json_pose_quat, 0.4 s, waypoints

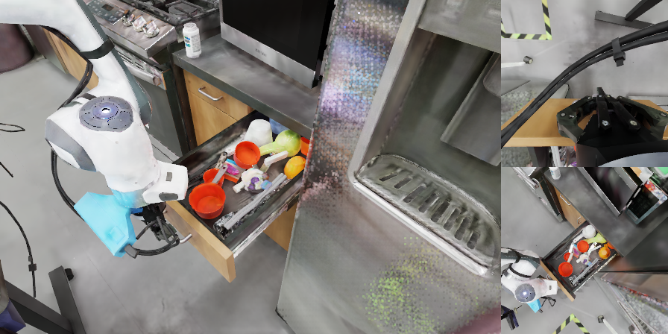R 362 -301 -103, -1 2 -100, -14 99 2, 0. Camera 312 -686 483, 43 53 -74, 78 -63 0
{"arm": {"position": [0.362, -0.301, -0.103], "rotation": [0.003, 0.072, -0.997, -0.008], "gripper": 0.000}}

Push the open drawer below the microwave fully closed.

{"arm": {"position": [0.437, -0.297, -0.106], "rotation": [-0.066, 0.067, -0.995, -0.007]}}
